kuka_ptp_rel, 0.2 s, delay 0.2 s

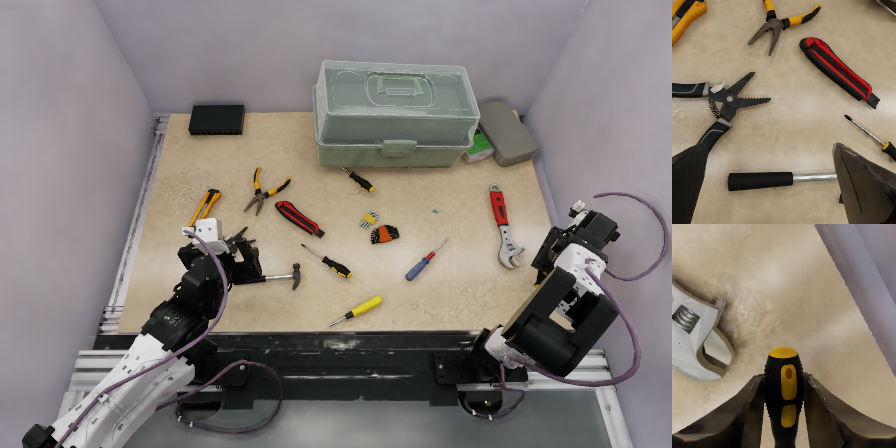R joints -40 78 40 -21 -5 -9, 221 -494 65, 45 -28 -85, -53 -85 0, 26. L joints -31 25 17 -15 -27 -25, 226 237 141, 93 -4 -38, 5 -98 21, 92. Camera -161 15 972, 48 -1 -88, -1 -100 0

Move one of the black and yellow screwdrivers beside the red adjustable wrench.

R: PTP_REL {A1 -0.14, A2 -0.09, A3 -0.33, A4 0.39, A5 -0.17, A6 -0.11}
R: GRIP(0.0)
